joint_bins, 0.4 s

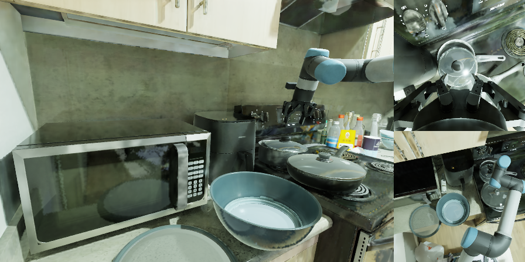R joints -212 -58 57 -107 -87 -9, 745 -293 285, 29 -12 -95, -38 -93 0, 62. Camera 171 486 407, 88 -44 -21, -44 -90 3

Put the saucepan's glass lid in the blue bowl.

129 132 129 124 128 129 185
